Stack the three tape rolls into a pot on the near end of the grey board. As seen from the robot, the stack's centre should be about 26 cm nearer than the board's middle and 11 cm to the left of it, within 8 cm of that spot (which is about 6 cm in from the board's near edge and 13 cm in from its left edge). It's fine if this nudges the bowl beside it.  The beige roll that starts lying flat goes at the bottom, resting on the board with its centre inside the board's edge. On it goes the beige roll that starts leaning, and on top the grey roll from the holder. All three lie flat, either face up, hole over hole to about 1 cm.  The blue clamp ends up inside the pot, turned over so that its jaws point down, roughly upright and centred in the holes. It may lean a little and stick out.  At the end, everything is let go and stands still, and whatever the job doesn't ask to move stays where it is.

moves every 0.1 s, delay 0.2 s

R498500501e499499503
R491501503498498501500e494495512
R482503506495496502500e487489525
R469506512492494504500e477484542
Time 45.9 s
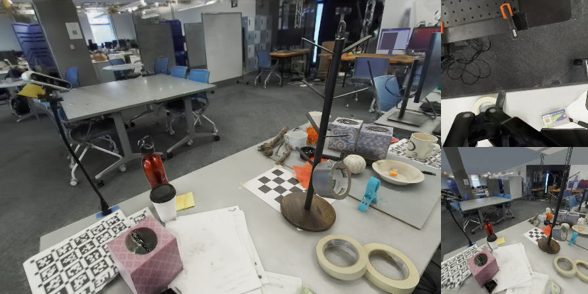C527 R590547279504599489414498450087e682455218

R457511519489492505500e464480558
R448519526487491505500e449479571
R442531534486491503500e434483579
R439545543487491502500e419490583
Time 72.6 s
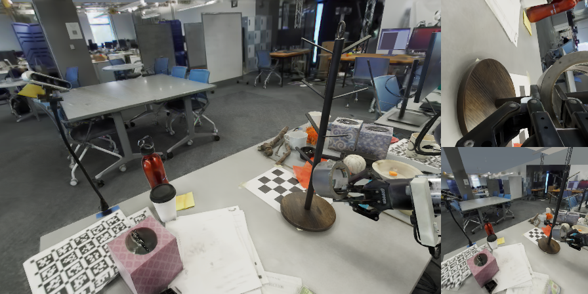C527 R572601368414532540485410540019e636472293

R500500500500500500483
R500500500500500500483
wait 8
R501495499
R502490498
R504482494
R506473491
R514466480
R520459468
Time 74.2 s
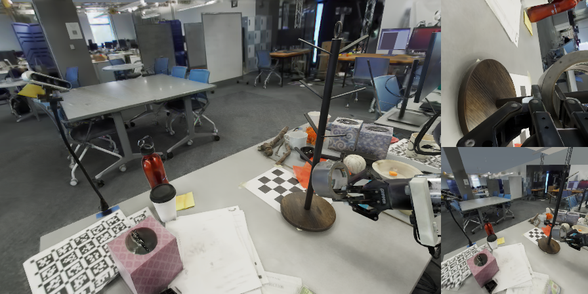C527 R572601368415533541484410540017e636471292

R525458460
R528457456
R527461460
R523464464
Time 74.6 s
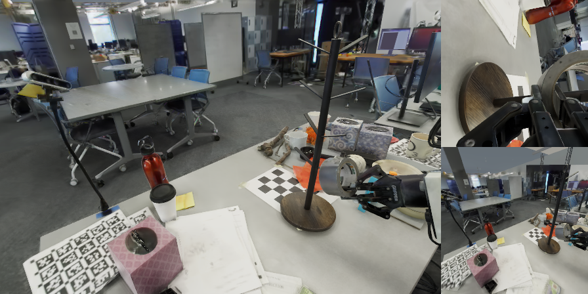C527 R575595363415534541484410541017e639466287

R518470471
R514474477
R510480484502496501490
R509484488503494500490
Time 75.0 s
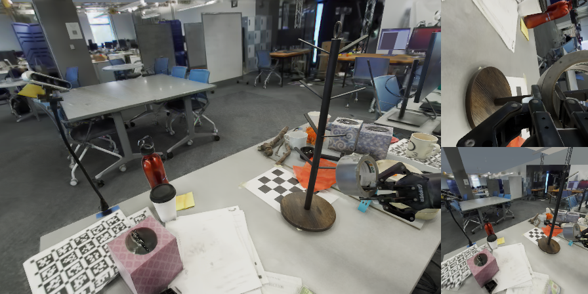C527 R581589355415534541484410541017e644460279

R510487493505489497490
R512489495506485494490
R513490499508481492490
R514491502509479491490
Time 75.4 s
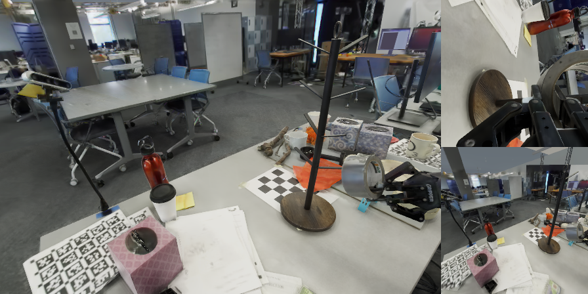C527 R583589353414536535478410538017e646458277

R513492503510478490490
R512494502510477490490
R512497501509476490490
R512499501509476490490
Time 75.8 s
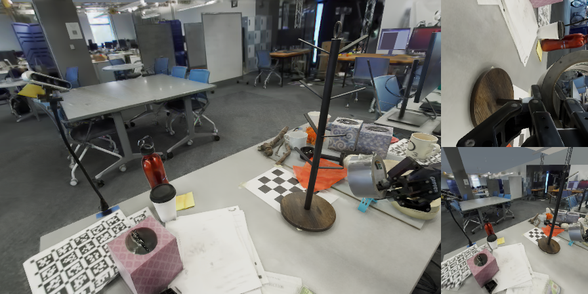C527 R587588354412543521462411524017e648458278

R512502502508476489490
R512504502508476489490
R513504503508475489490
R513504503508475489490
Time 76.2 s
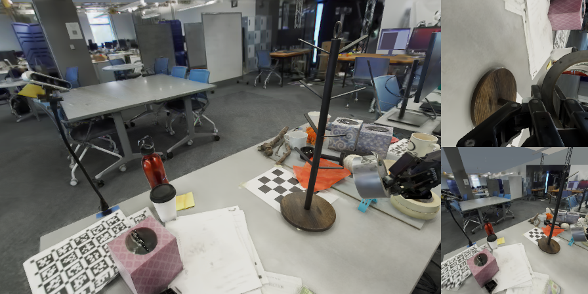C527 R591588355415553505447415505017e648459279

R513504503508475489490
R513504502507475489490
R513504501507476490490
R511504499506478491490
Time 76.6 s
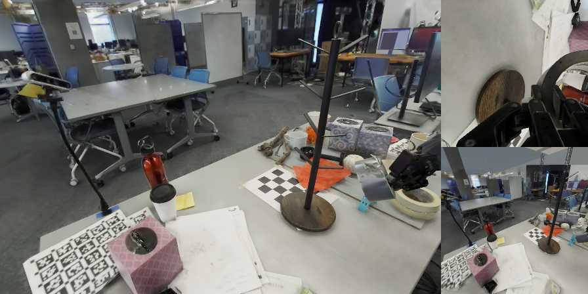C527 R595590357424564491438423483017e647460281

R510503498504480493490
R509503496504482494490
R509503496503483495490
R510502495503483496490
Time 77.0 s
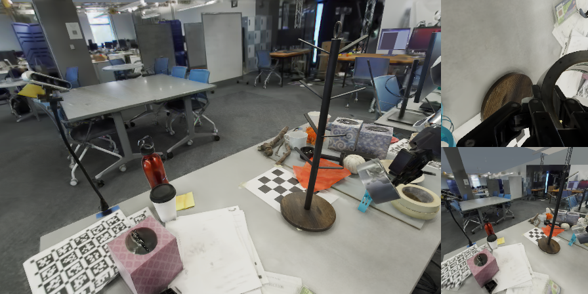C527 R598591360434573483434433466017e646462283

R510502495503483496490
R508500493501487498490
R505499491499490500490
R504499489498493501490
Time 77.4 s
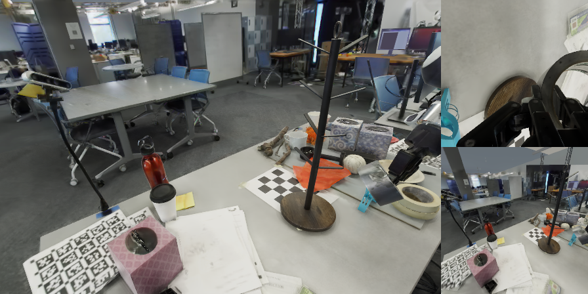C527 R600592362441578479434439456017e645463284

R504498488498494502490
R504498488498494502490
R503497488498494502490
R502497489498495502490
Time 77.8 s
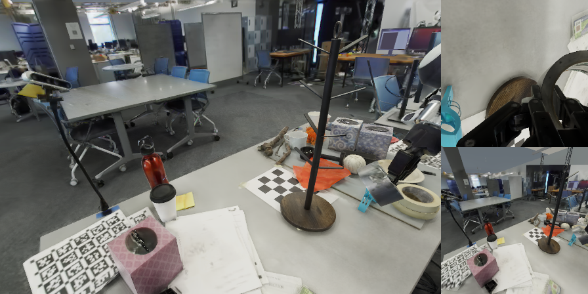C527 R601592362443579478435440453017e644463285

R501498493499497501490
R500499496
R499499498
hold
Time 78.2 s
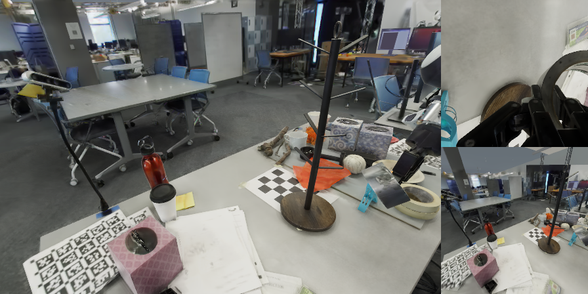C527 R601592360443578474438439451017e644463285

hold
hold
hold
hold
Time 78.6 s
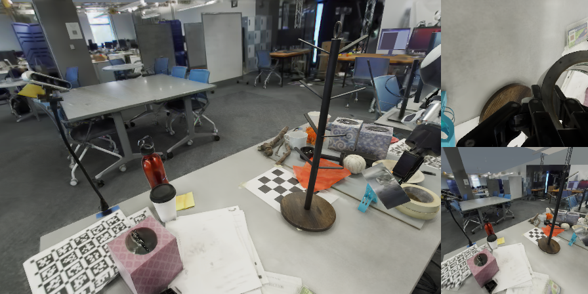C527 R601592359443578474438438451017e644463285

R506501503502494497490
R511503506505487493490
R515504510507481490490
R515505513508478489490
R515506515509477488490
R516508516509477488490
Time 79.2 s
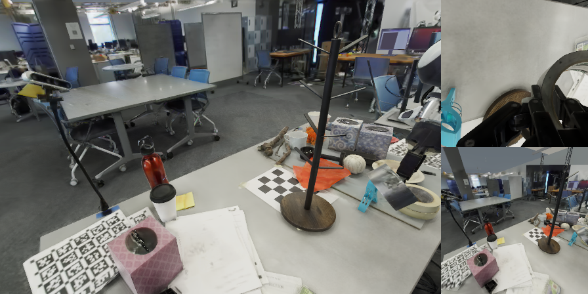C527 R605592360452583471441445440017e643463285

R517509518509477488490
R518510520509477488490
R519510522509477488490
R519510524510476488490
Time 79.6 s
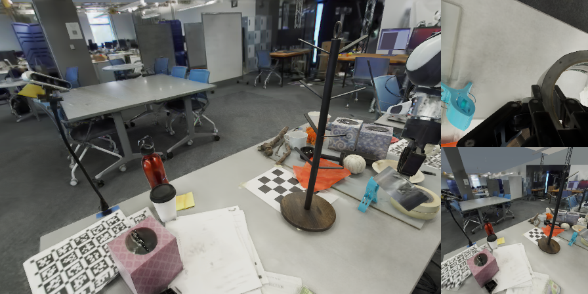C527 R611593363471590469452458423017e641464285

R519510525510476488490
R519510526510476488490
R520510527510476489490
R520510527511476489490
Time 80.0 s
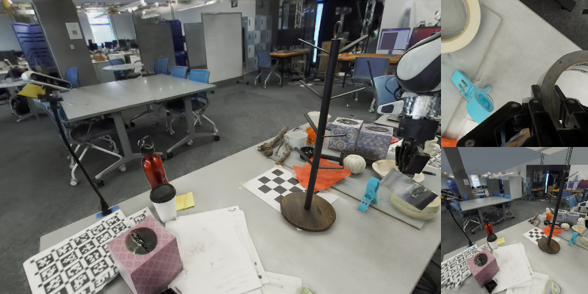C527 R618594368490595472467470410017e638466286

R521510528511476489490
R521509527510476489490
R521509527510476489490
R521509526510476489490
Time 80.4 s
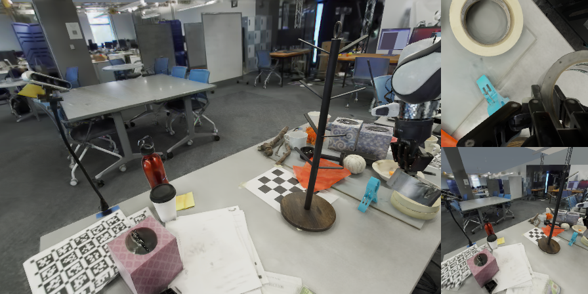C527 R625596374508598481487482402017e635467287

R521509526510476489490
R521509524510475489490
R521509523510475489490
R520509522509476490490
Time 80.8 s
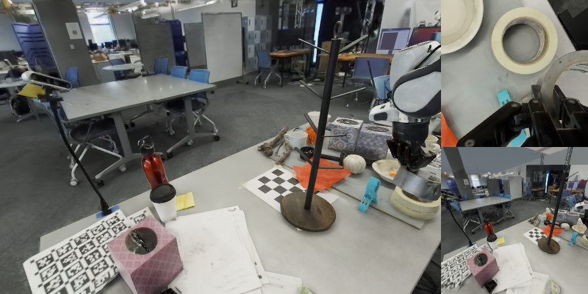C527 R632597382524597494509491401017e633469287

R519510520508478491490
R517510518508479492490
R514512516507482493490
R511514513506484494490
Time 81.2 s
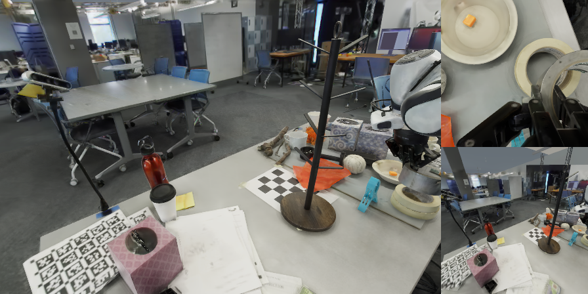C527 R640599389535593509531497405017e631470287

R507519510504488496490
R504522507503490498490
R501519505502493499490
R499518503502495500490
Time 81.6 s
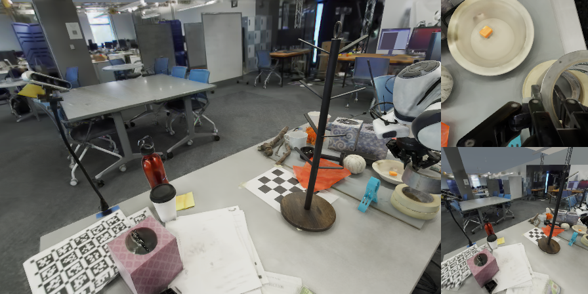C527 R644602393540590519544499410017e628472288

R498516502502496501490
R497515502502497501490
R497514501
R497512501
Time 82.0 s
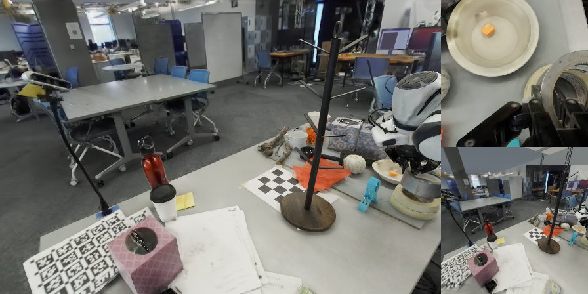C527 R645606394541589521547499412017e627475290

R497512501
R496513501
R496512501
R496510501
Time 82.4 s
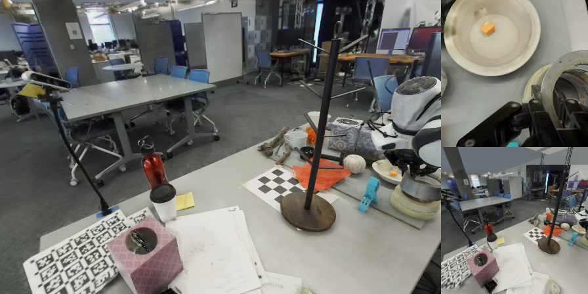C527 R645609394541589521548499412017e625476291

R495507501
R495506502
R495505502
R496505500
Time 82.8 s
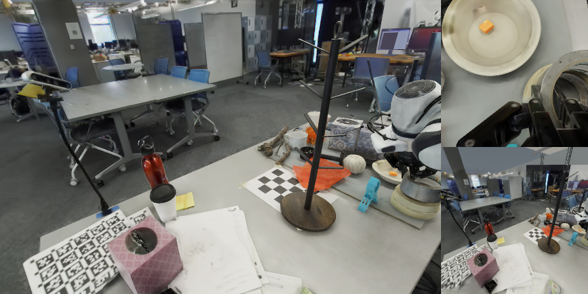C527 R645610394541589522549499413017e625477292

R497504499
R498503498
R498502498
R498501498
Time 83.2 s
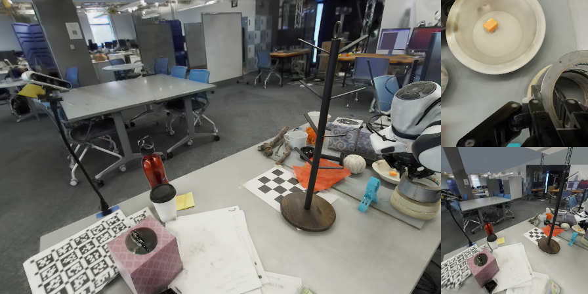C527 R645611395540589523550500413017e625477292

hold
hold
hold
hold
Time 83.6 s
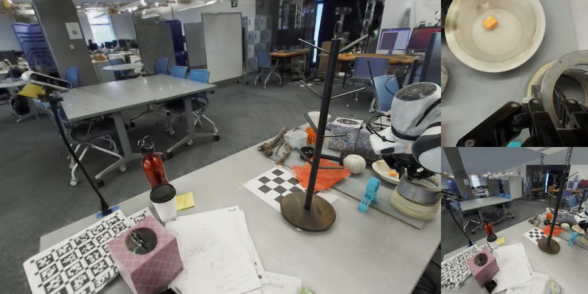C527 R644611395540589523549500413017e625478292

hold
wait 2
R500499500499500500525
R500498500499500500525
R500498500499500500525
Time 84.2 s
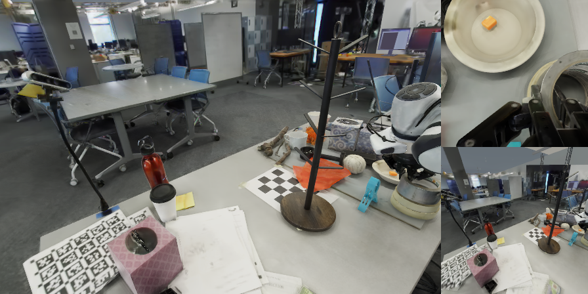C527 R644612394539589523549501413017e625478292

R500498500499500500517
R500492499499500500509
R500486499
R499468497498499501500
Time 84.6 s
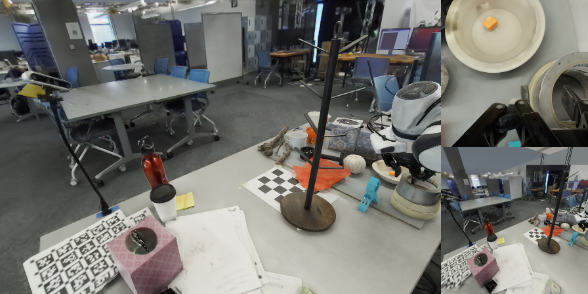C527 R644611395539589523549501413042e625477292

R498452496497499502500
R494449492492498509524
R490453487489497515524
R487464484486496520522
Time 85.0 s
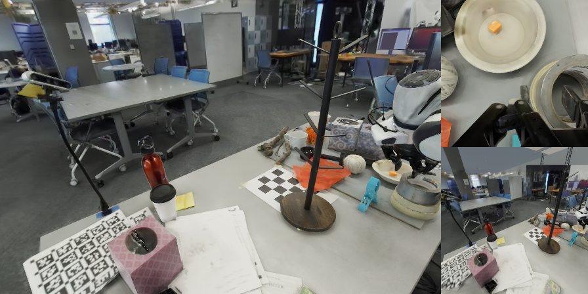C527 R643603395537590522548502412043e629473289

R486473484485496521513
R484483485484495522505
R481490488484495522500
R479499492484495522500
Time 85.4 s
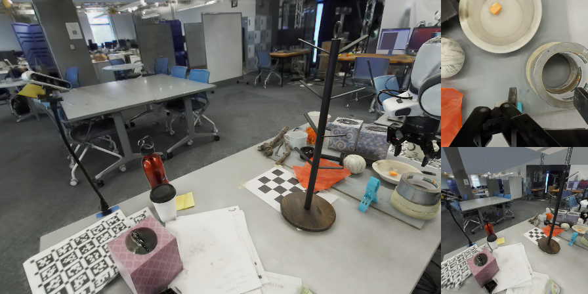C527 R639592392517598511549501413066e640465286

R479506496485495521500
R478514500485495521500
R478521505485495521500
R478530509485495521500
